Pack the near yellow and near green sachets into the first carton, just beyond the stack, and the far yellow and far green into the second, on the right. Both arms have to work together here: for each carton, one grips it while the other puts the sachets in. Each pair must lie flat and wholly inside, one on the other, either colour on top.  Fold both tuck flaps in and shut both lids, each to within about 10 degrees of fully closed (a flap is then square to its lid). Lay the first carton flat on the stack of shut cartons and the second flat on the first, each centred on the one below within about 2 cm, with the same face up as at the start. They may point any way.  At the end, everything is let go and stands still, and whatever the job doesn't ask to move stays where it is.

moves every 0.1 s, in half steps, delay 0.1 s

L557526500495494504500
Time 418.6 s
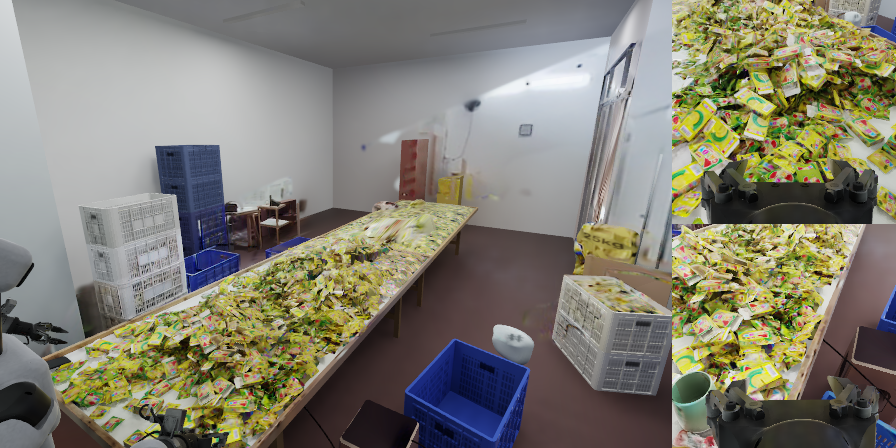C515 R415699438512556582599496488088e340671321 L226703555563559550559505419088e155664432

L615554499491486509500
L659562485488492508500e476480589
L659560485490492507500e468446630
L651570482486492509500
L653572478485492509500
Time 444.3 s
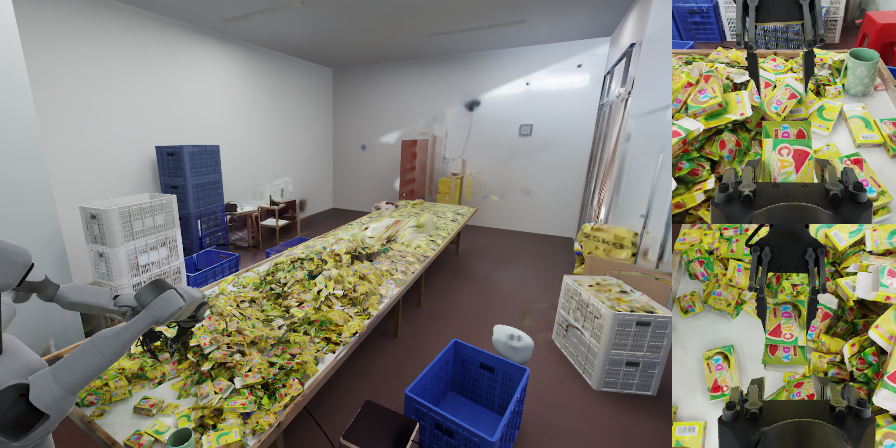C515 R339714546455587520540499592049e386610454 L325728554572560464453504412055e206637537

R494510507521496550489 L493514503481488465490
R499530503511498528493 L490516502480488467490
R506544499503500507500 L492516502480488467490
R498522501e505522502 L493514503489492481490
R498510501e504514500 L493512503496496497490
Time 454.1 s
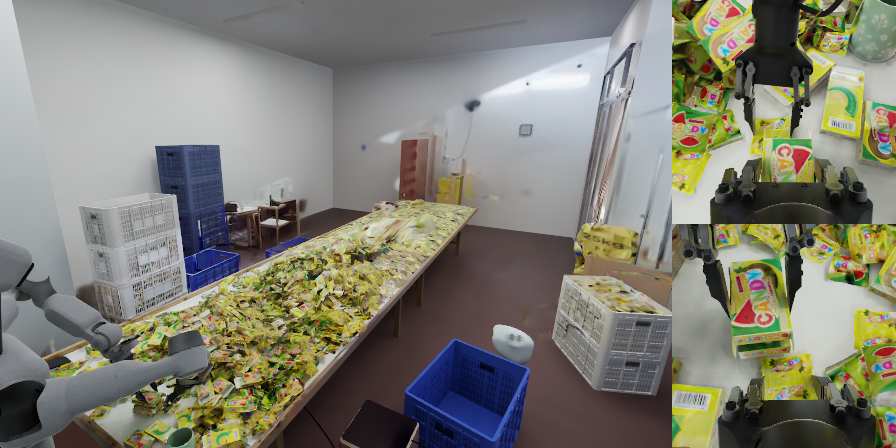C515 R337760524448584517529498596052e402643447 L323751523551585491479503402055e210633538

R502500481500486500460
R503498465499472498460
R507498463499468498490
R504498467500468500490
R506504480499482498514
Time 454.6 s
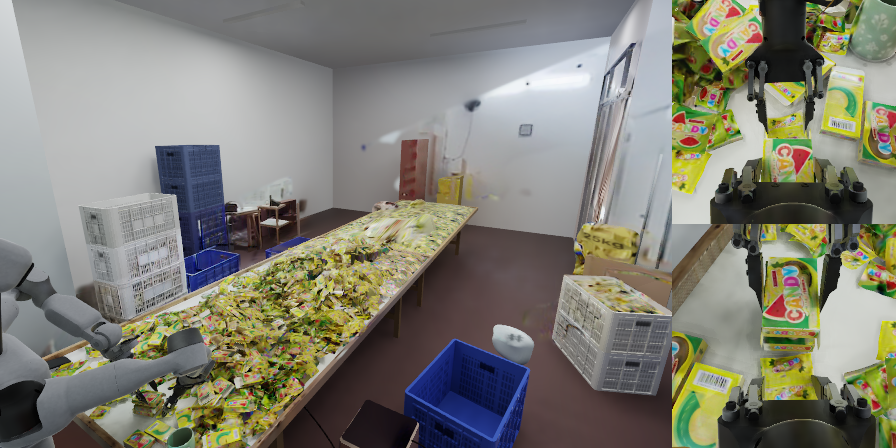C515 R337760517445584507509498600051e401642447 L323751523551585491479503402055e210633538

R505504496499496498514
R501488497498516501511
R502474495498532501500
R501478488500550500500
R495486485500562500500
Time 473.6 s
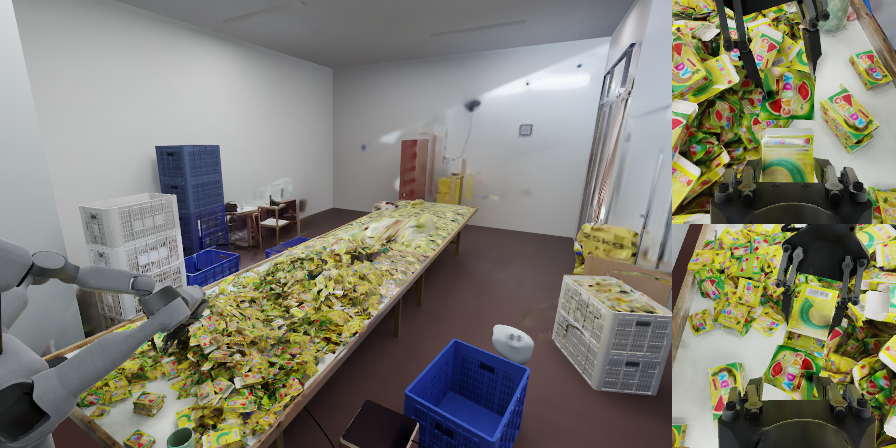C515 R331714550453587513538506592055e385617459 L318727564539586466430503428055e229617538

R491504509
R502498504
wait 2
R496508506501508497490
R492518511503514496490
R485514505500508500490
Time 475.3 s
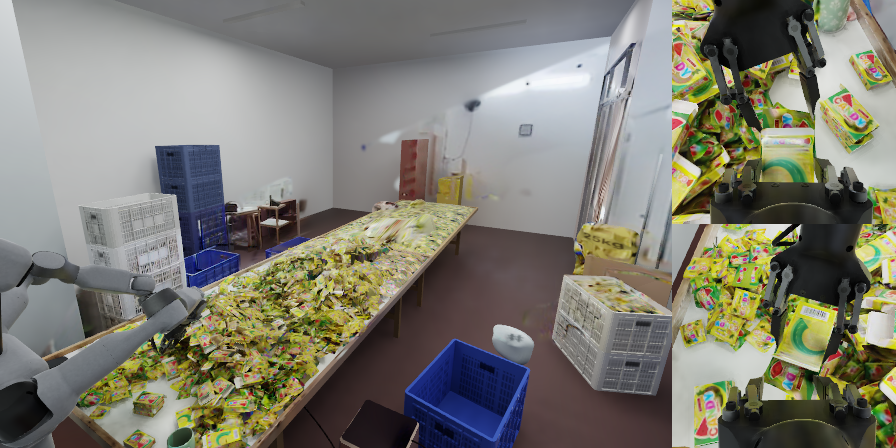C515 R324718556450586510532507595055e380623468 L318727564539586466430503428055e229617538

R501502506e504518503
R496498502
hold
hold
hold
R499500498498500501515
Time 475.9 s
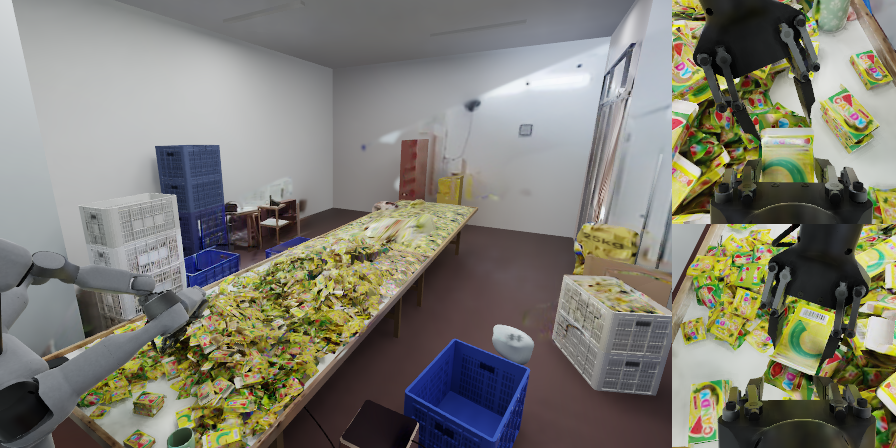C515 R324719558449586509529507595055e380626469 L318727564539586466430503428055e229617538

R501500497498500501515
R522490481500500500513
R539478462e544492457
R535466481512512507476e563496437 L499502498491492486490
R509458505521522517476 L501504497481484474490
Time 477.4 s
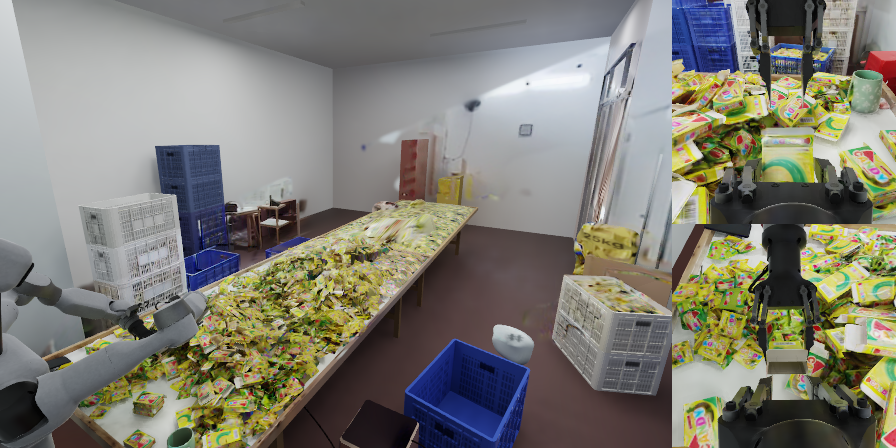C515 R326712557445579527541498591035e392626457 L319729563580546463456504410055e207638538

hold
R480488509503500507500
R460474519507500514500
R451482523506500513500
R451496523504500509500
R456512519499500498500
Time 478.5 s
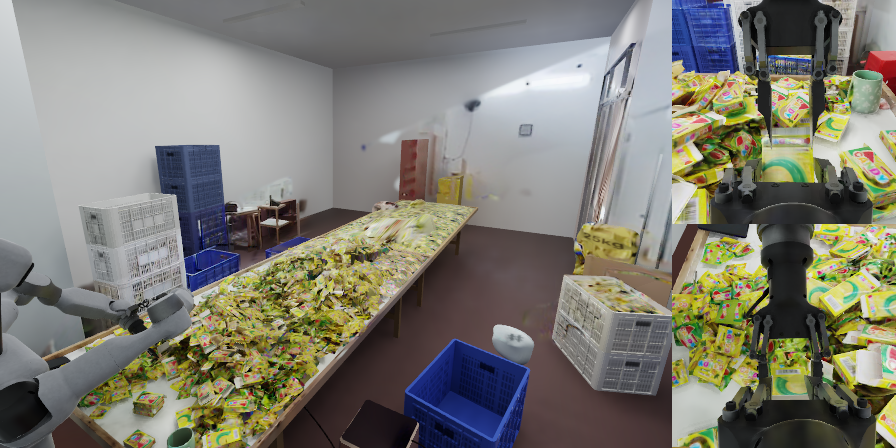C515 R312714563449582525542499591035e384627466 L319729563580546463456504410055e207638538

R528500493506500513500
R528492489514500529500
R532504483516502534500
R526512481516500534500
R518522483515498537500
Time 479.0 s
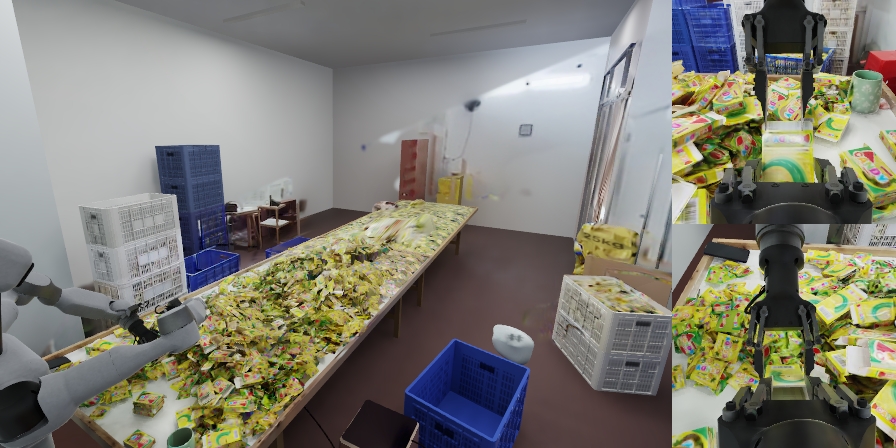C515 R320714561435568533542497590035e393634458 L319729563580546463456504410055e207638538

R516530488517500541500
R512534492514500535500
R509536496513500527500
R504528500507500514500
R508530498
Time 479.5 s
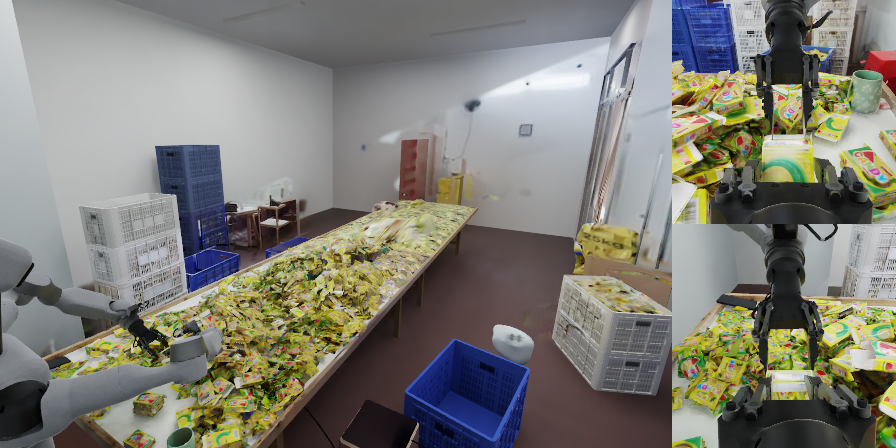C515 R322722558418542540542497591035e400652451 L319729563580546463456504410055e207638538

R504518503
R498518501
R500518496
R508518494e496490506
R504516498e494486510
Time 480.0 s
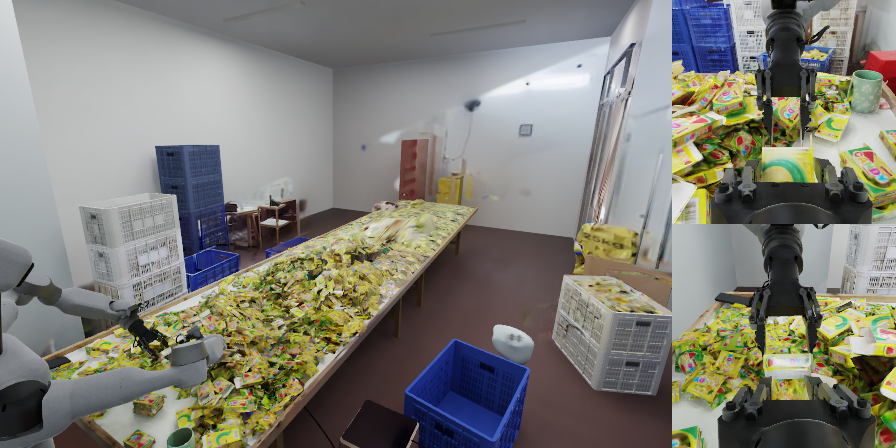C515 R324726558418540540543498590035e399655451 L319729563580546463456504410055e207638538

R499510503
R490500507
R486498509
R487490506
R493484503e496478506
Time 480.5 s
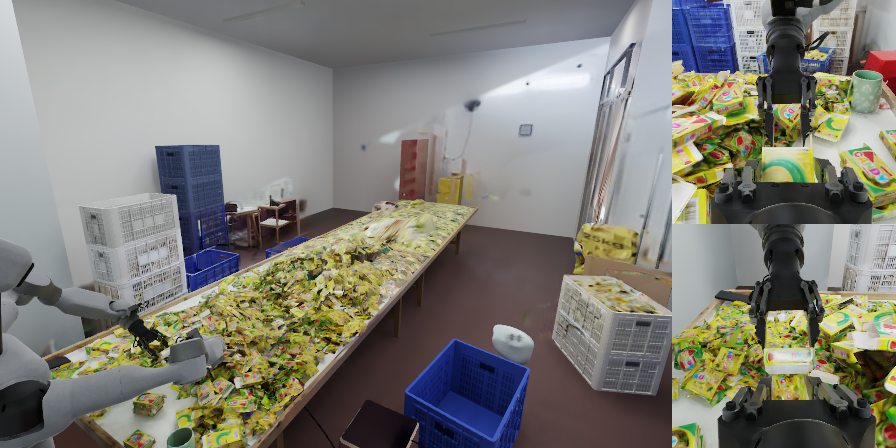C515 R323728558418541540543498590035e398654453 L319729563580546463456504410055e207638538

R499480503e498474505
R496478502
R498482501
R501486497
R499484498
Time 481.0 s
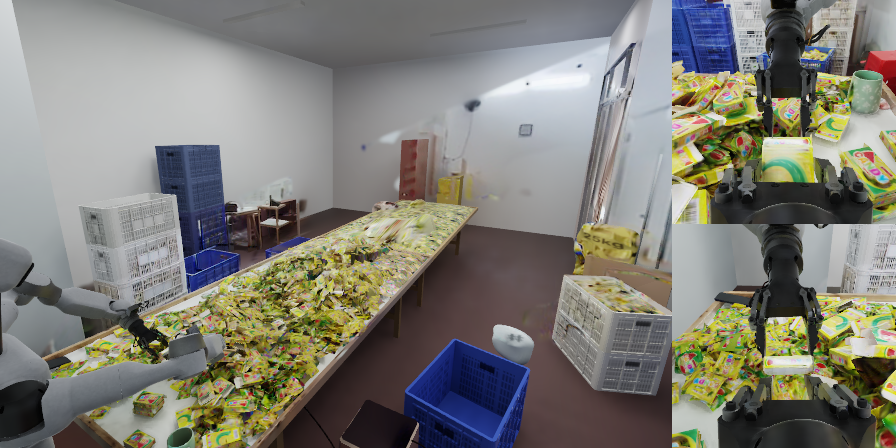C515 R323725559418541540543498590035e398650453 L319728563581546463456504410055e207638538

R498484501
R496488502
R496490500
R496492502
R496492502
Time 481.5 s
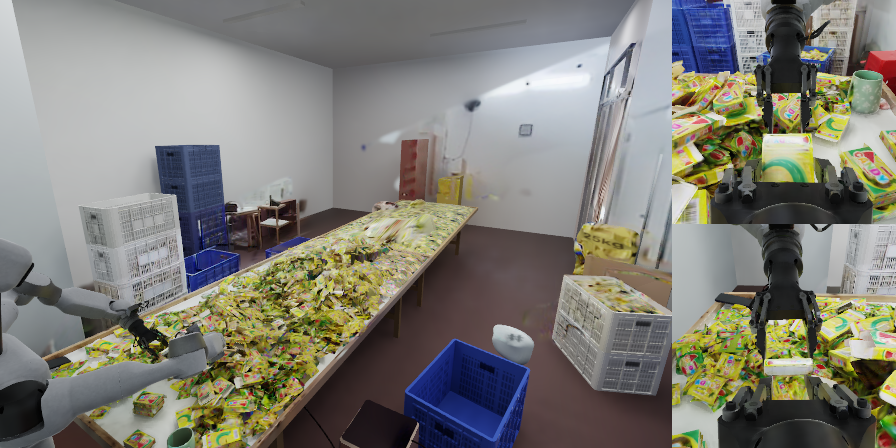C515 R323724558418541540543498590035e398649453 L319728563581546463456504410055e207638538

R496492502
R496494502
R496494502
R496494502
R496496502
R496496502
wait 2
R505506496
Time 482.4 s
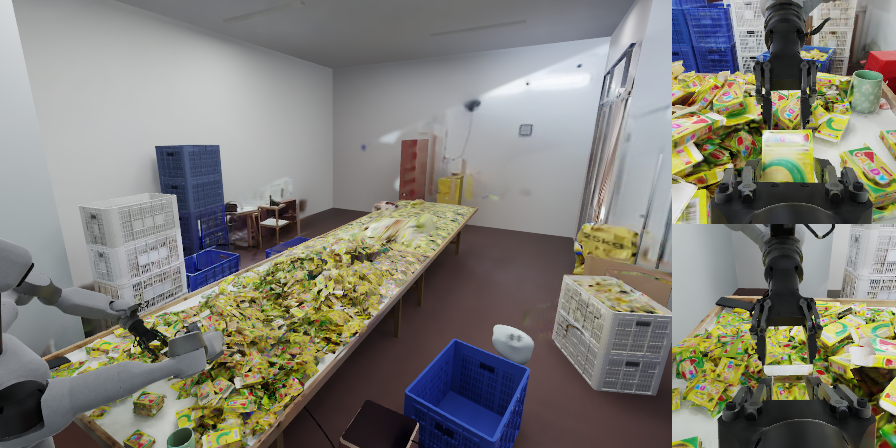C515 R322722559418540540542497590035e398649453 L319728563580546463456504410055e207638538

R505508497
R505506497
R504504498
R504504498
hold
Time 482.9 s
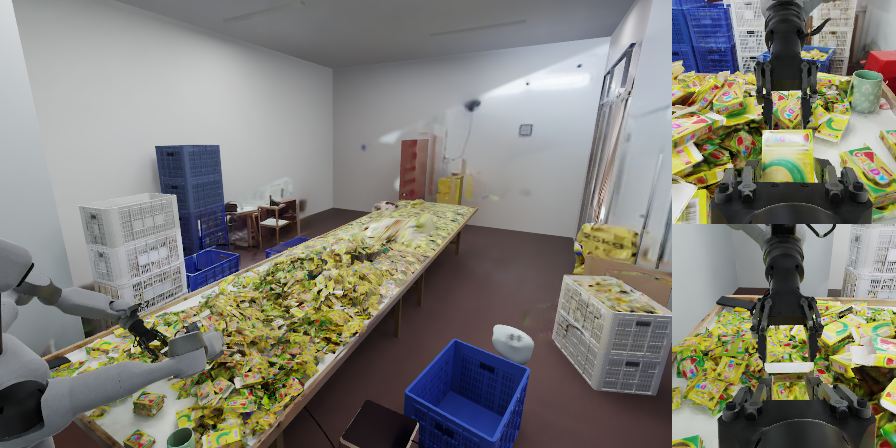C515 R322722559418541540542497591035e398649453 L319728563580546463456504410055e207638538

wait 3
R511498495
R522496490
R517480490
R508462494
R491454504495500485500
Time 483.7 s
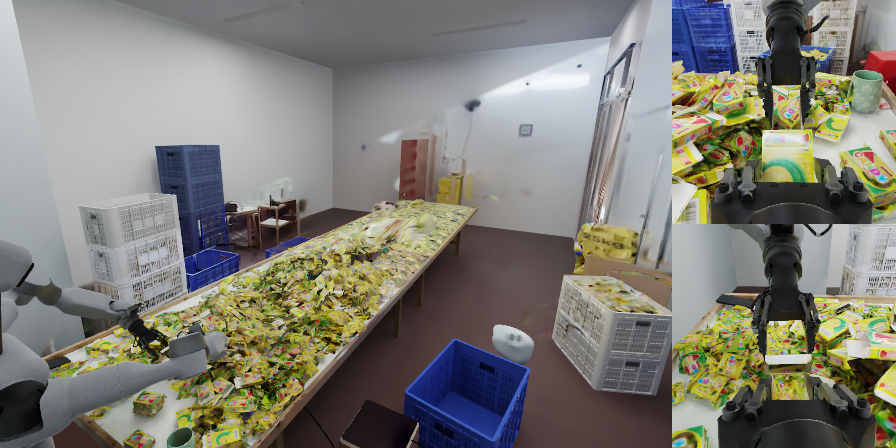C515 R326721557418541540543498590035e399647451 L319728563580546463456504410055e207638538

R478456510486500471500
R468462511488498470500
R469478510490498474500
R478506506498498496500
R480512509510498517500
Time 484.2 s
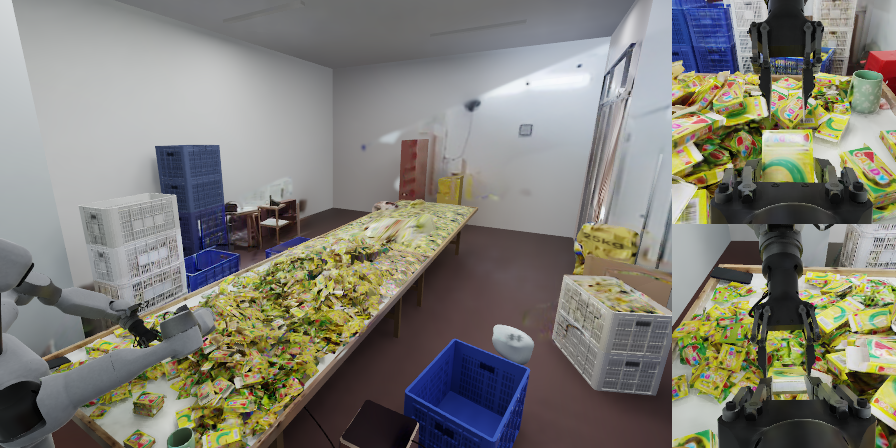C515 R321713559428559536542497590035e396635454 L319728563580546463456504410055e207638538

R500532500512502530500
R510528498515502533500
R512528497509500520500
R506530499
R499516503
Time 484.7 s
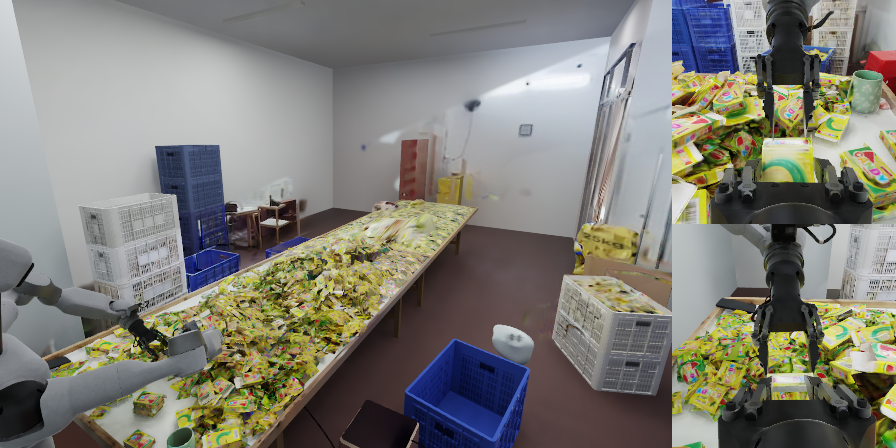C515 R322720559418541540543497590035e398648453 L319728563580546463456504410055e207638538

R494512501
R494508501
R495506503
R505492497
R516482492
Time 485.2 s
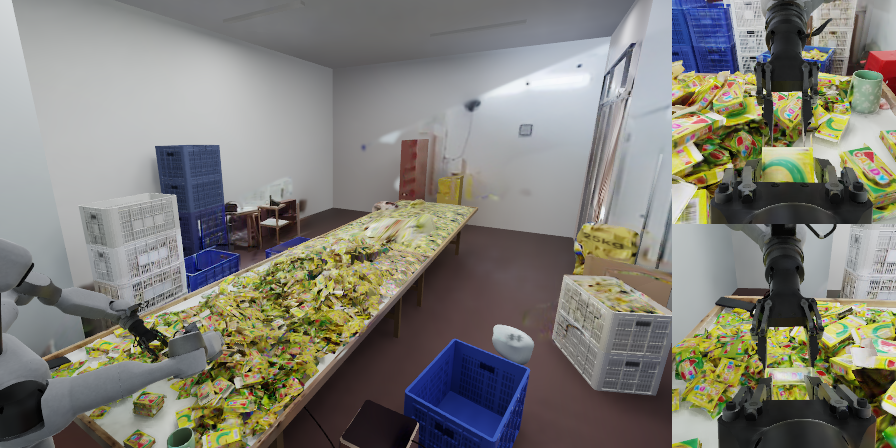C515 R321722559418540540543497590035e398649453 L319728563580546463456504410055e207638538

R514484493
R504492500
R497496499
R497498499
hold
R497498499
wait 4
R541496474495510494506
R581494446490520487506
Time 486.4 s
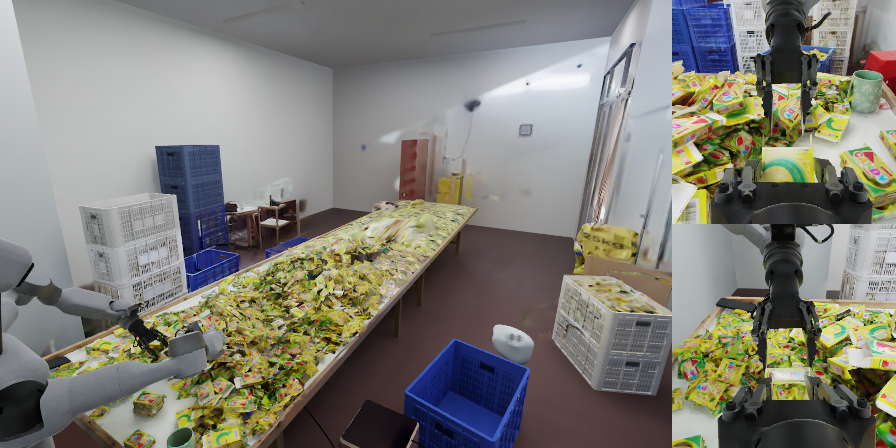C515 R325720557419541541544497590036e400647449 L319728563580546463456504410055e207637538

R603490436491524485511 L507512459507494519490
R591492431490522487508 L513524419512488541490
R588492430490522487512 L520514387514488544490
R592492432491522486508 L519512385514488544490
R591490435491522486511e518484397 L515518382513490547490
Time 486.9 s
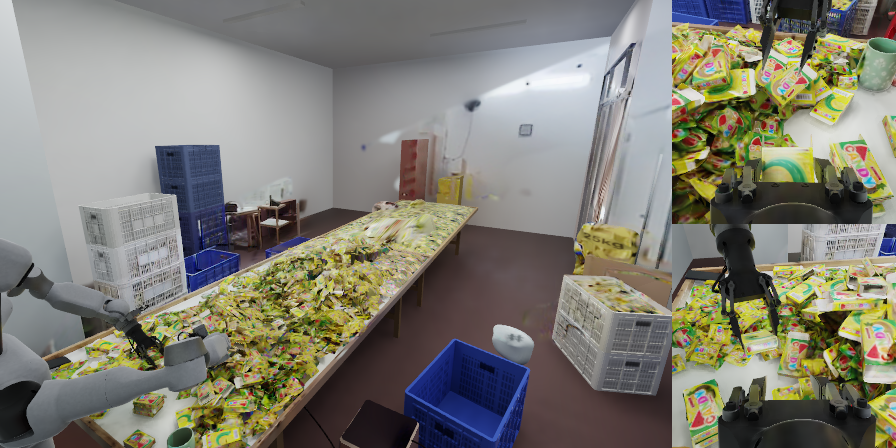C515 R350719541435556552562499579051e409636426 L321734550567570477466502406055e207626535

R593492434489522485508e513492397 L519518385515490546490
R553492462495514494505 L519524389514490544490e592452507
R510492493 L519526391513492542490e623456508
R496500500 L512540428508496527490
L504552463503502512490
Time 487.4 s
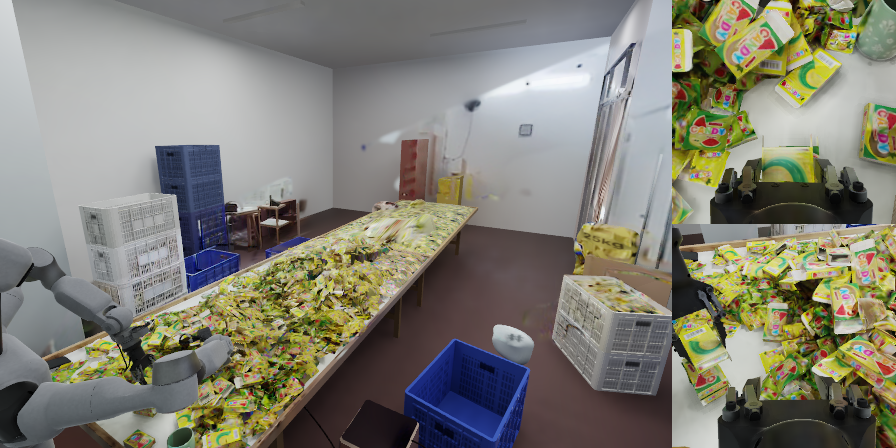C515 R364717531446563556571499571060e412634409 L324741526536593494477502403055e226613535

L496546491e547498502
L499530498e542484496
L496518506
L496512506
L499508503e519486493
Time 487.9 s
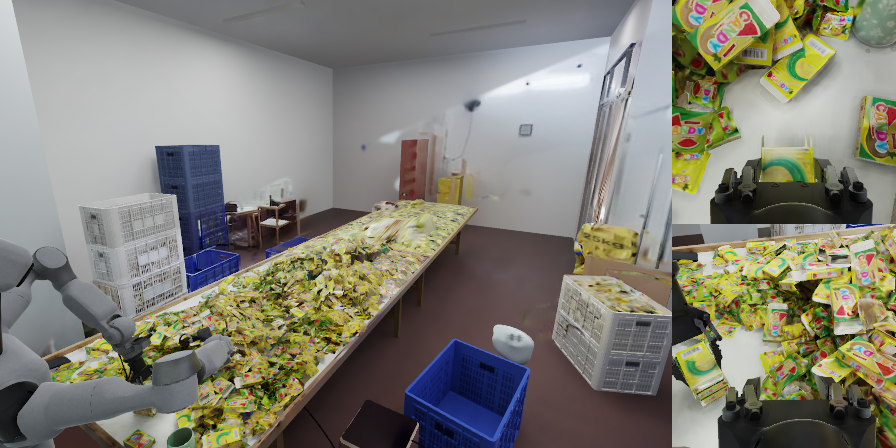C515 R364717531446563556571498571060e412634409 L324749523533594494477502403055e237611536

L499508503e524482491
L495506504501500502517
L493504503501500502517
L495474503500498500514
L498440501e486448471
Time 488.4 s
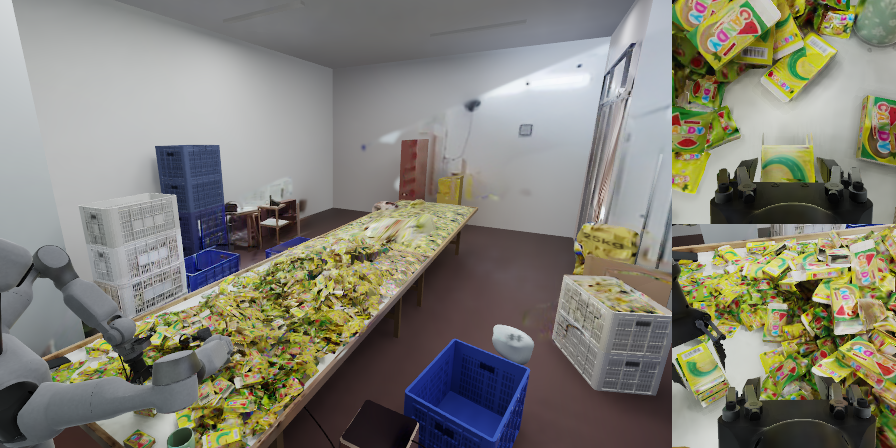C515 R363717531446563556571498571060e412634409 L324749523533594494477502403068e239608534

L489424510e472436460
L474428521
L467432524
L469430523
L483458515e477464469
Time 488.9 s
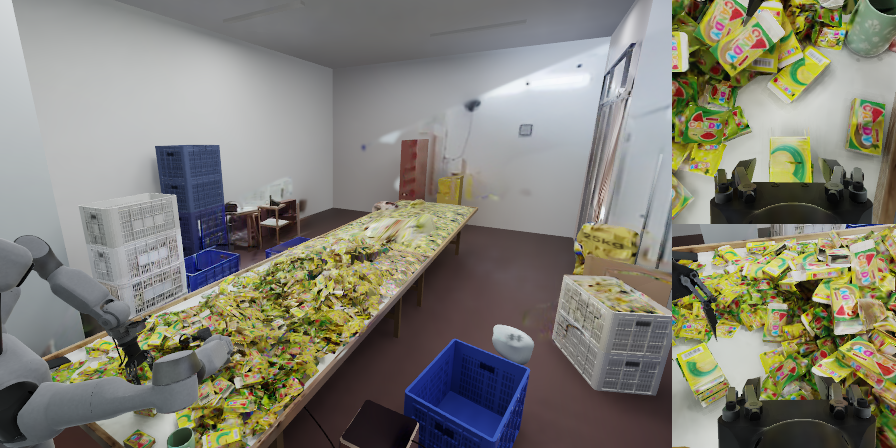C515 R363717531446563556571498571060e412634409 L320732526533594494477502403070e231597527

L494486507e500478482
L494500501
hold
hold
hold
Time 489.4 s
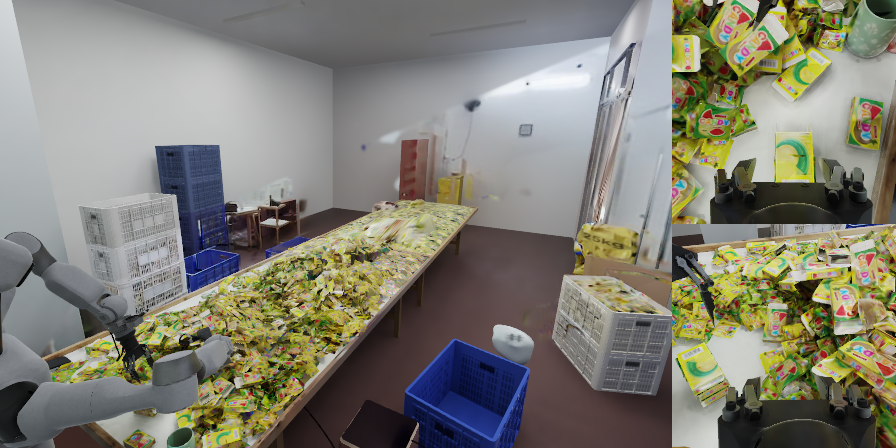C515 R363717531446563556571498571060e412634409 L318729527533594495477502403070e228593523

hold
hold
hold
hold
hold
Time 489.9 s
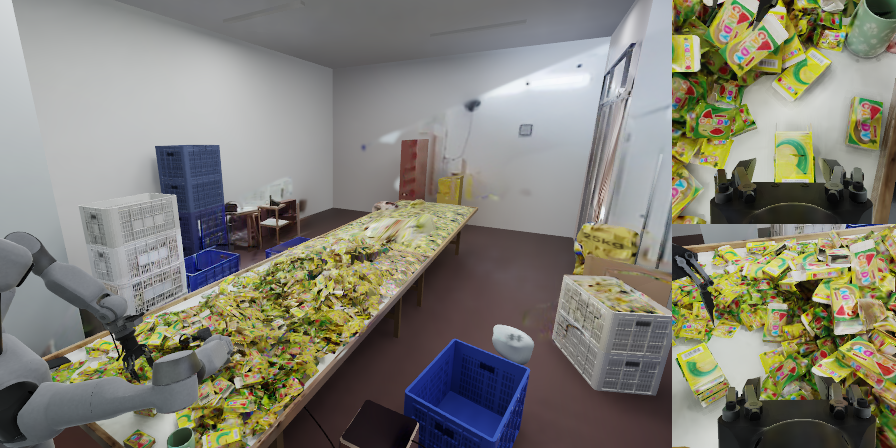C515 R363717531446563556571498571060e412634409 L318728527534594495477502403070e228593523

hold
hold
hold
hold
hold
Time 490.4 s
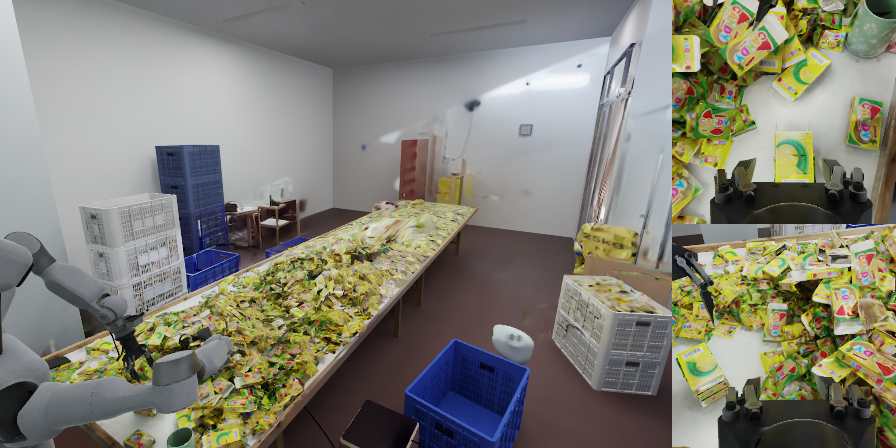C515 R363717531446563556571498571060e412634409 L318728527534594495477502403070e228593523

done
